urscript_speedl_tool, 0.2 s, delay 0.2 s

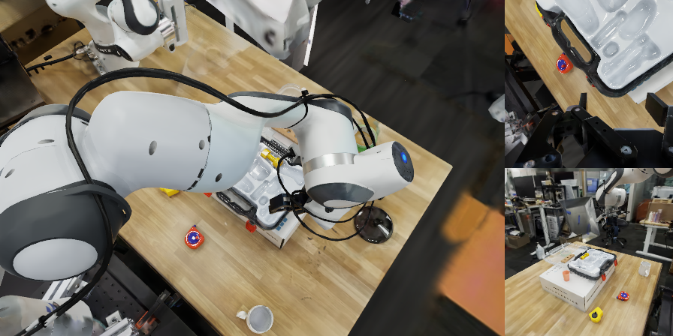R 83 764 271, -48 87 7, 87 47 14, 74. Camera 1001, 1 89 45, 100 -1 0

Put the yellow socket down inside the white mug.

speedl(in_tool([0.100, 0.052, 0.025, -0.07, 0.36, -0.61]), a=5)
rq_move(74)
